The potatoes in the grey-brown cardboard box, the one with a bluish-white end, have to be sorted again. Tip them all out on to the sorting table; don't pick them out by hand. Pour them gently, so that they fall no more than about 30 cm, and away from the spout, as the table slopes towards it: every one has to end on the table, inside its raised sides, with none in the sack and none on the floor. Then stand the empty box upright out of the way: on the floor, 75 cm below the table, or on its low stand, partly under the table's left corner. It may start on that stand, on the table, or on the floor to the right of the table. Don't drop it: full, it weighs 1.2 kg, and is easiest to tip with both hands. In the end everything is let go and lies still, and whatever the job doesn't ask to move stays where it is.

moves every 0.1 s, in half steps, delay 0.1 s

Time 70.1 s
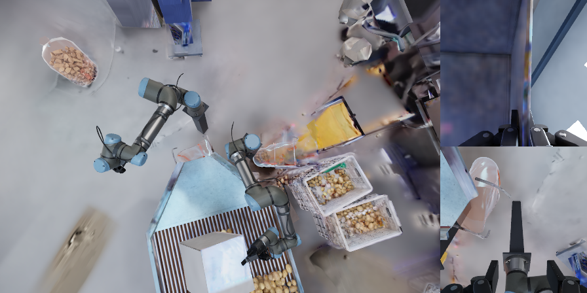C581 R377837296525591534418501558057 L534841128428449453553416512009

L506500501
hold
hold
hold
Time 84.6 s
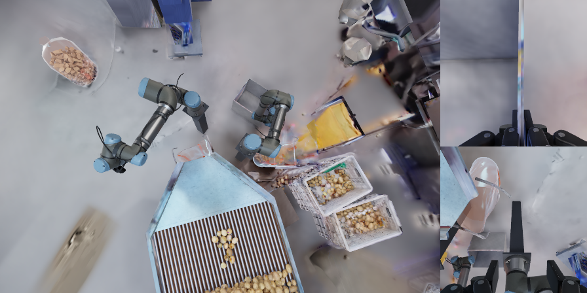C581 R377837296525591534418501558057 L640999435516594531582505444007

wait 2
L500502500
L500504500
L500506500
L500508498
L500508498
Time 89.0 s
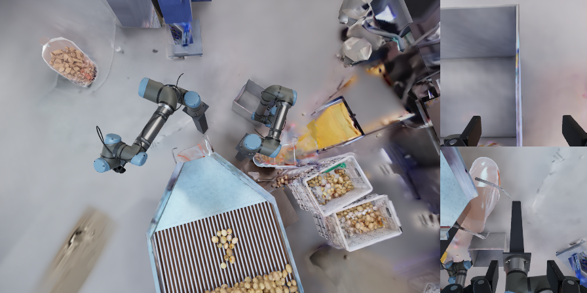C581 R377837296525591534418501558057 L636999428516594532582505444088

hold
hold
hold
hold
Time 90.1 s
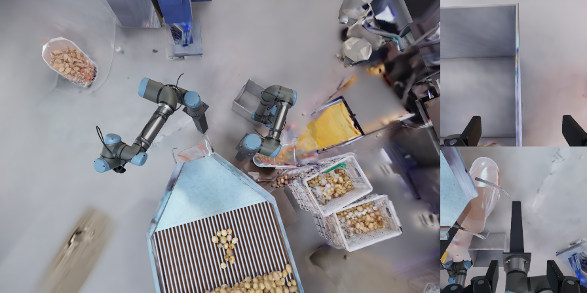C581 R377837296525591534418501558057 L636999428516594532582505444088

done
